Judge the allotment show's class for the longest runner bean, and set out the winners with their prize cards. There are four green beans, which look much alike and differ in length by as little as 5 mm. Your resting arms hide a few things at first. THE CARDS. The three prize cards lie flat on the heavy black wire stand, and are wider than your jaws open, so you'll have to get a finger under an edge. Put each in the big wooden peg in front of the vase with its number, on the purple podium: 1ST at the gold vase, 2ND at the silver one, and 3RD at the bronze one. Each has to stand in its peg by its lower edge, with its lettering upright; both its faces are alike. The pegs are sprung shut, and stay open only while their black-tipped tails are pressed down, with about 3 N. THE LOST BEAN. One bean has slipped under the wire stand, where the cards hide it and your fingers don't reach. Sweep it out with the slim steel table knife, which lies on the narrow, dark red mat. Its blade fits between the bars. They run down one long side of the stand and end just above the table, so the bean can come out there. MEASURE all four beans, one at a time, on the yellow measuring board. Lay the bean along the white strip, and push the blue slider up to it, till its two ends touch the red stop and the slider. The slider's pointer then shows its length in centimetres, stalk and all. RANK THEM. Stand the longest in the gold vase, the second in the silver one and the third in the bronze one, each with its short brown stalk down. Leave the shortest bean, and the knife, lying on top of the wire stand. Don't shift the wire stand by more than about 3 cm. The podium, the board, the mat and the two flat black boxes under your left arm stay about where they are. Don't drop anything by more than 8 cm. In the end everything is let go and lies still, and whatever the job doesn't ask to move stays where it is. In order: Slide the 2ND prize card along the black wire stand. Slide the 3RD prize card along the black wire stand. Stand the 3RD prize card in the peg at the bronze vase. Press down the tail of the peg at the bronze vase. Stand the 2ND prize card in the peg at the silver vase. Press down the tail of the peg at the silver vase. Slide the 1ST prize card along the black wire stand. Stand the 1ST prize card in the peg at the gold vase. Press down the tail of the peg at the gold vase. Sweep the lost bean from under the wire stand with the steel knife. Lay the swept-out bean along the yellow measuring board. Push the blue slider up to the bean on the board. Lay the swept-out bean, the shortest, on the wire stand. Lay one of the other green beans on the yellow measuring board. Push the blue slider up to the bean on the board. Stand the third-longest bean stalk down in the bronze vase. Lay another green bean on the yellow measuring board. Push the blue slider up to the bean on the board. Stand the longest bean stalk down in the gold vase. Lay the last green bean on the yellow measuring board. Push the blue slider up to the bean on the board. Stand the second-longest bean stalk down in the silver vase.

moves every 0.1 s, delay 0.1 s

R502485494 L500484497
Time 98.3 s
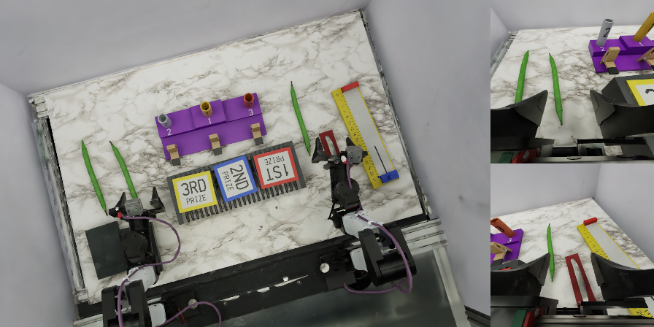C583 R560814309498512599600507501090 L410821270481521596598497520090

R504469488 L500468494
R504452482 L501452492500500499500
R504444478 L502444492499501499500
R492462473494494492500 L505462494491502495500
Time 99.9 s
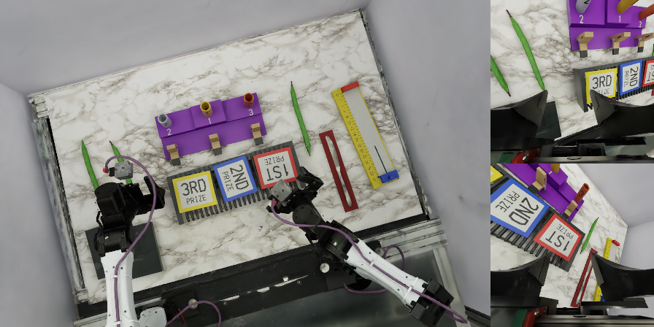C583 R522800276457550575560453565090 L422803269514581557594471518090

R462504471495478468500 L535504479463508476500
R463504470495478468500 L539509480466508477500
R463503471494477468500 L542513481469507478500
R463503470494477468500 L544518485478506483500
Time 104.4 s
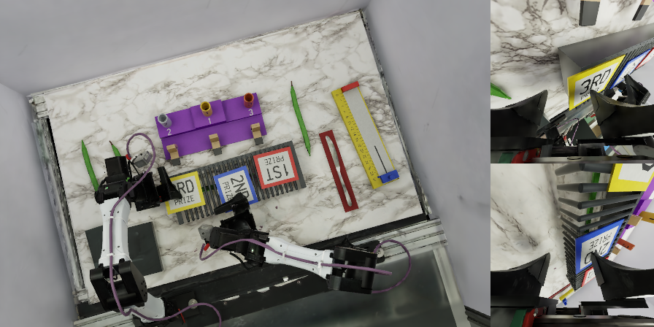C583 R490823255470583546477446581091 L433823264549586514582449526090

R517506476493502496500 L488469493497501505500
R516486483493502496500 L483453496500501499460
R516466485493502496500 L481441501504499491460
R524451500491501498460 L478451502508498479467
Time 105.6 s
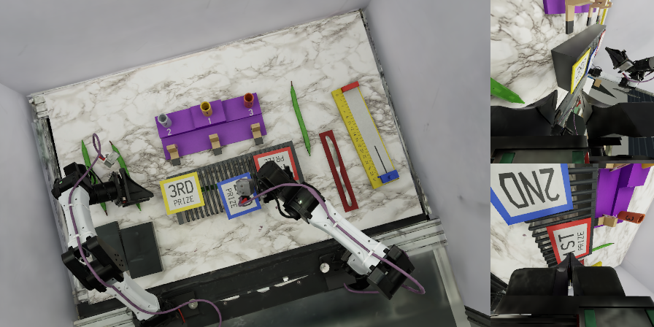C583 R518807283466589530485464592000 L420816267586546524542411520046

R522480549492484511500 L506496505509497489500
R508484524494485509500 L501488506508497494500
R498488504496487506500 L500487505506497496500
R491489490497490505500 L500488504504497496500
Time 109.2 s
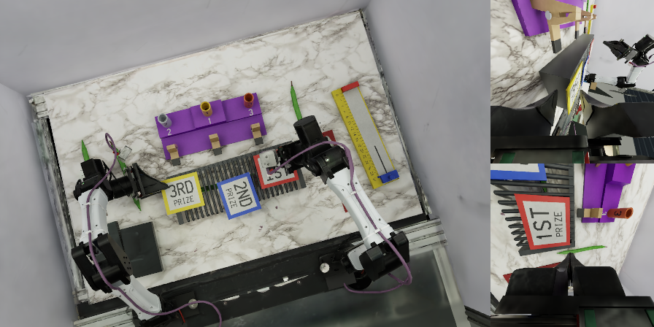C583 R526802298453587515476470592000 L431818274587535533533406513046

L506502500500500496460
L506502499500500497466
L505503499499500498492
L503505499499501501494
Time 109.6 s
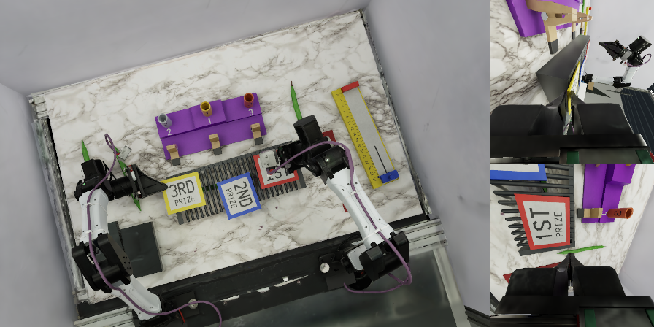C583 R526802298453587515476470592000 L432817274588532534529405513007

L501506499499501503494
L500507499499501504494
L498493498499501504495
L497479497499501504495
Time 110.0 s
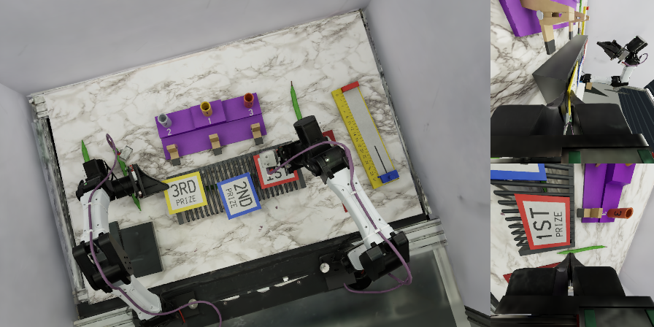C583 R526802298453587515476470592000 L433816275589529534526404513006

L498460498503499505495
L500444500507497505495
L504432503514495506500
L509425505519493505500
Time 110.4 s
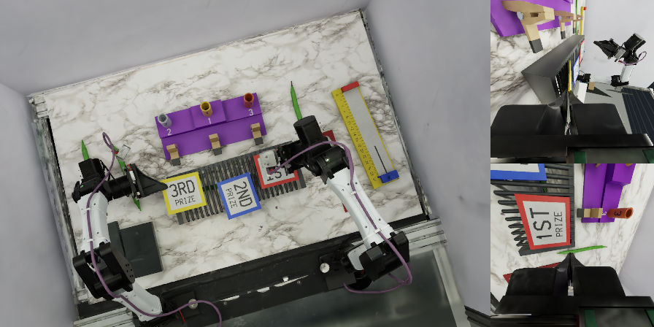C583 R526802298453587515476470592000 L433809274588531535530405510003

L514438509523496503500
L516451515527498503498
L516469521529501502498
L516479522529504502498
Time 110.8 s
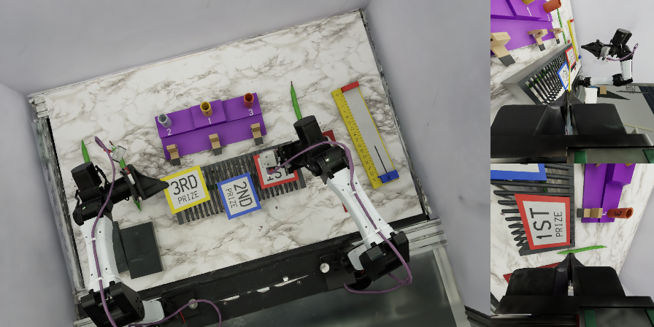C583 R526802298453587515476470592000 L438788275584528547538408488002

L517481523532506502498
L518478523536508504498
L520477520539509504498
L521476519542510505498
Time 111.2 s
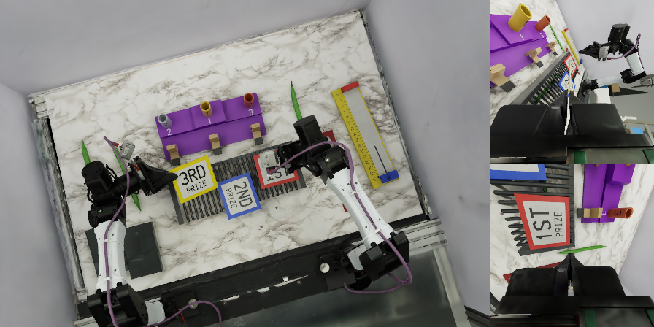C583 R526802298453587515476470592000 L445787281585519550540416464003

L522478519543511506498
L522482520543511507498
L522489521542511507498
L521495521541510507498
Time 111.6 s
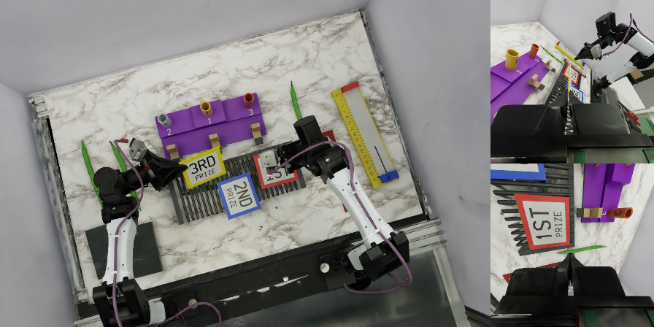C583 R526802298453587516476470592000 L453780286589505546540439431003

L521494521541509508498
L522490522542509508498
L526487526544509508498
L529488530545509508498
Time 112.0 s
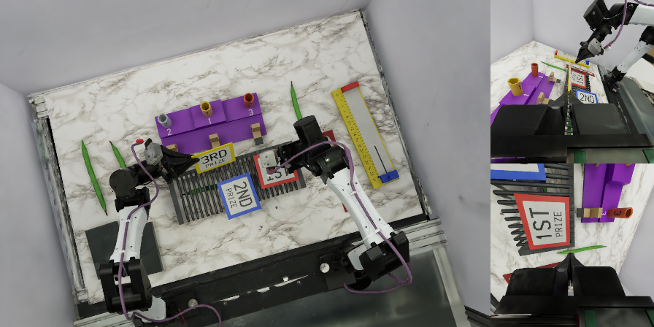C583 R526802298453587516476470592000 L461780291593496537534468412003

L531496532538507507498
L531501532531505505498
L529506533520502503498
L528510534511500501498
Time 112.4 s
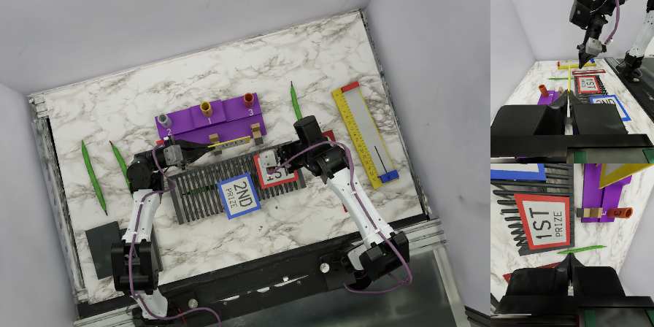C583 R526802298453587516476470592000 L471779298596492526526499403003

L527514537503498499498
L527517539497496498498
R488507509 L528520541493495498498
R476512517499500500500 L528522541491494498498
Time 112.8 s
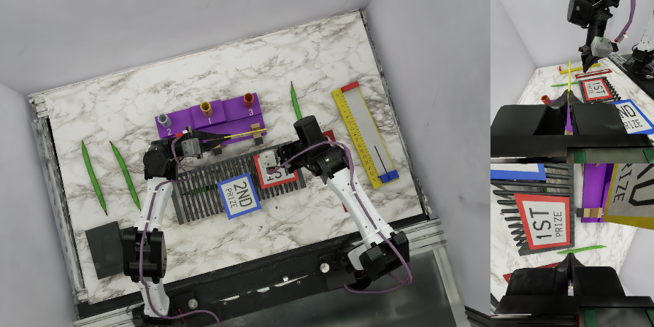C583 R526802299453587516476470592000 L483781305597490520521509403003

R465520526498500501500 L522524538491494498498
R458526528496500501500 L516528534492494498498
R465527521497500501500 L505532527494494499498
R472524514 L498533522495495499498
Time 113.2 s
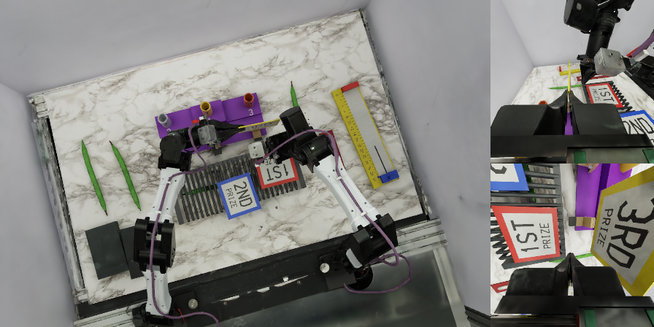C583 R517808306453587514474472592000 L492786312597490521522503402003

R478522507 L495524517497495499498
R480521505 L495514514499496499498
R481525504 L495505512501496499498
R482529503 L495502512502496499498
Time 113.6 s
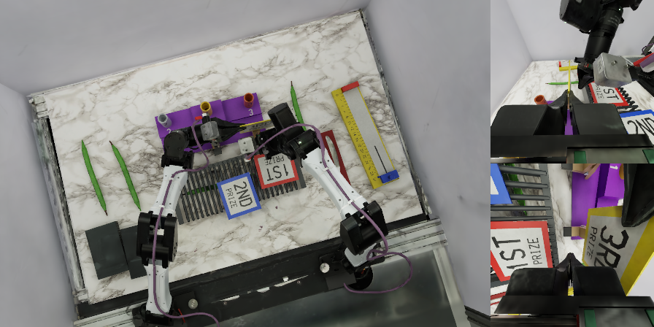C583 R512813309452587513474471592000 L492792314597491523523499403003

R483533501 L495502512502496499498
R484536499497502499500 L495502511502497499498
R489530496497501499500 L495502510502497499498
R495523495496501499500 L496503507
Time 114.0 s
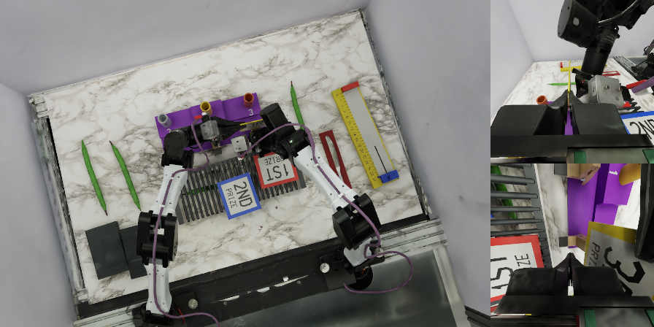C583 R506820312451586515475470592000 L492792316597491524524500403003

R499515494497501499500 L497503504
R500511494497501499500 L499500502
R500512493497501499500 L499498501
R501512493496501499500 L499498500
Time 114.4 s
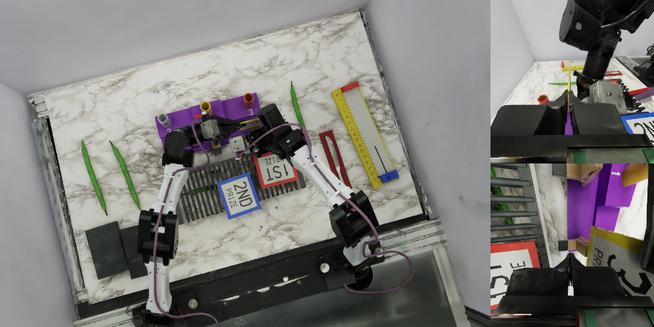C583 R505822312451586515475470592000 L492793317596490525525500403003

R501512493497501499500
R500509494497500499500
R500506495
R499502498
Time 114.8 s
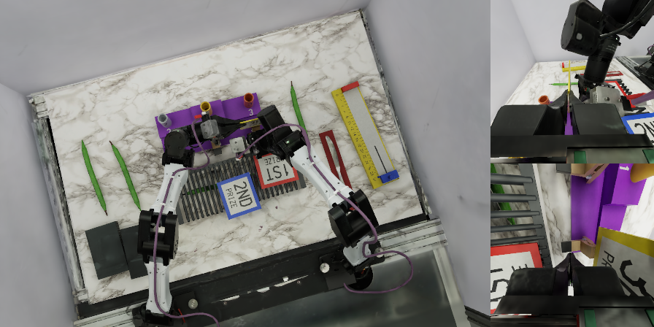C583 R505824310452586513476472593000 L492793317596490525525501403003

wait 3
R499501499 L497501499
R499504499 L495502498
R499507499 L493502497
R499509499 L492503496
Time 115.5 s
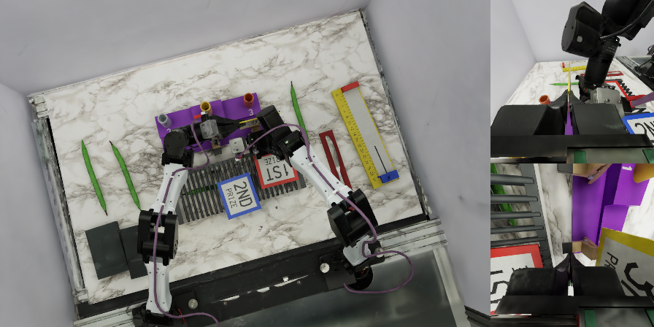C583 R505825310452587513476473593000 L492793317596490526526501403002

R499511498 L494503495
R499511499 L497504494
R499512499 L500504494497502501498
R499513499 L501503493497502501498
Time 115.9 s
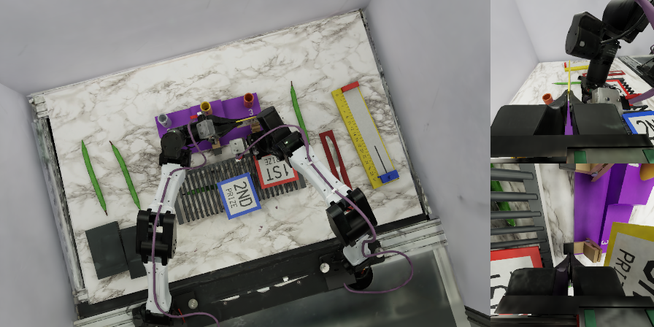C583 R505827310452587513476473593000 L490792318596489527527502404002

R499514499 L501504493497502501498
R500515498 L501502494497502501498
R500515498 L501498496
R500514498 L501495497
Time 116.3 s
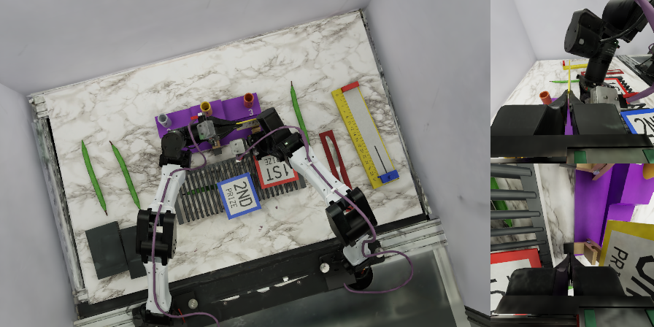C583 R505828310452586514476472593000 L490795317596490526526500404002

R500514498 L501495498
R500514498 L501495498
R500514498 L501495499
R500514498 L501495499
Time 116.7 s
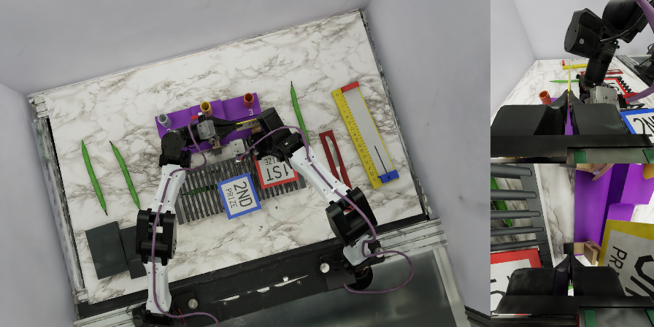C583 R505828310452586514476472593000 L490795316596491526526499403003

R500514498 L500494500
R500514498 L500494500
R500514498 L501496500
R500514498 L501498500
